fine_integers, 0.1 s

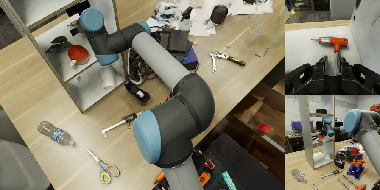R 936 -15 336, 69 -10 -72, -11 -99 3, 24. Camera 214 228 1048, 36 -28 -89, -64 -76 -2
93596,-1535,33643,28468,-1430,11565,2365

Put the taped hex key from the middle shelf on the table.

93368,-1568,33646,28525,-1395,11526,2122
